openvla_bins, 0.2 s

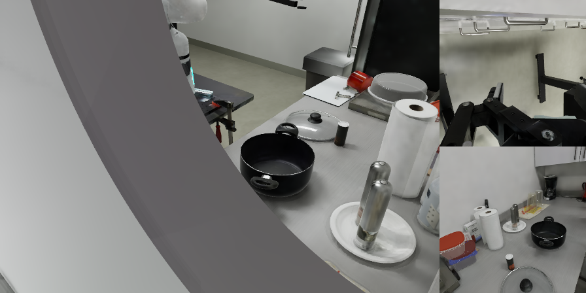R -402 48 1203, -51 48 72, -54 -82 17, 88. Camera 781, 0 -83 -56

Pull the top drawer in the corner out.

128 128 128 128 128 128 255
